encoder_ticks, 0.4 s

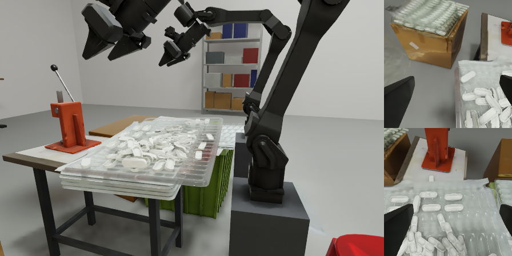R joints -1 71 73 -44 1 0, 356 -217 360, 75 -2 -66, -3 -100 0, 86. L joints 1 71 75 -45 0 -1, 356 214 368, 75 1 -66, 3 -100 2, 86. Camera 67 661 339, 20 -95 -25, -98 -20 0
2038,2854,2879,1552,2057,2052,86,2055,2857,2897,1539,2050,2035,86

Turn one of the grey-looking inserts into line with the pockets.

1985,2863,2921,1391,2022,2006,74,2055,2857,2897,1539,2050,2035,86
